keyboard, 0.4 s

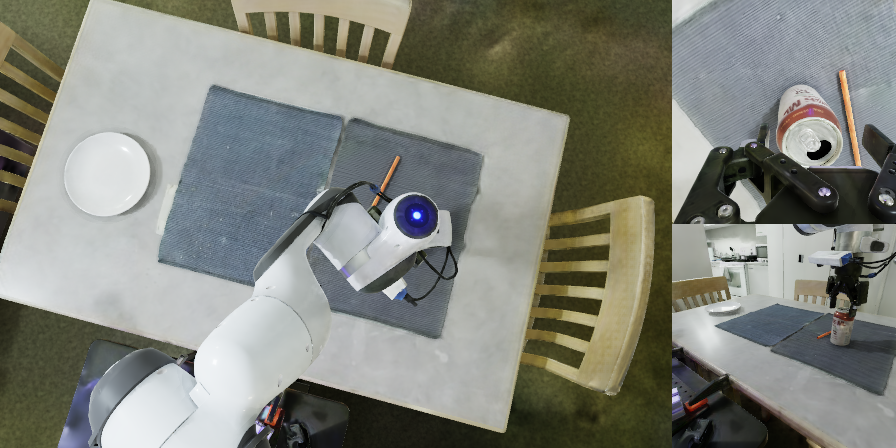R 124 1139 132, -1 100 0, -72 -1 70, 88. Camera 1253, 1 99 15, 100 -1 0

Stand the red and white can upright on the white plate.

> d1 f7 q1 x1
